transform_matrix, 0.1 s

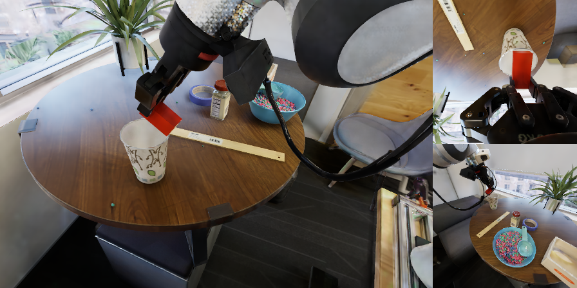R 665 273 178, 50 11 -86, -18 98 2, 29. Camera 422 506 390, 33 -67 -66, -85 -52 10
matrix: -0.847 -0.179 0.501 0.665 -0.145 0.984 0.106 0.273 -0.512 0.018 -0.859 0.178; gripper: 0.029

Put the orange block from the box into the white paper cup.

matrix: -0.832 -0.178 0.525 0.683 -0.151 0.984 0.095 0.279 -0.534 -0.001 -0.846 0.185; gripper: 0.000
